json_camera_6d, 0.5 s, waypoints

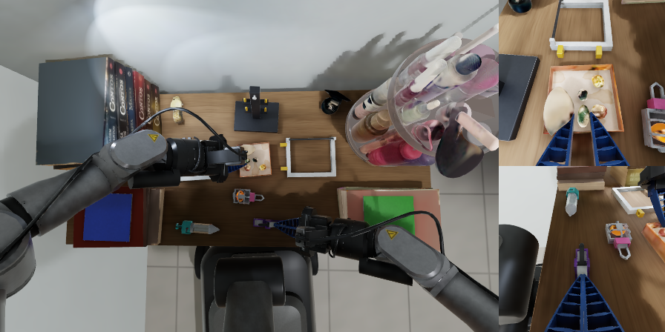R 82 166 662, -82 -1 57, 6 -100 7, 0. L -21 -17 681, 74 -1 68, 7 100 -7, 20. Camera 700, -5 -7 -100
{"right": {"position": [0.082, 0.166, 0.662], "rotation": [-0.567, -0.088, -0.819, 0.057, -0.996, 0.067], "gripper": 0.000}, "left": {"position": [-0.021, -0.017, 0.681], "rotation": [0.673, -0.094, -0.733, 0.068, 0.996, -0.065], "gripper": 0.020}}

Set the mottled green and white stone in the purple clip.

{"right": {"position": [0.082, 0.166, 0.662], "rotation": [-0.567, -0.088, -0.819, 0.057, -0.996, 0.067], "gripper": 0.000}, "left": {"position": [-0.021, -0.016, 0.682], "rotation": [0.674, -0.094, -0.733, 0.067, 0.996, -0.066], "gripper": 0.001}}
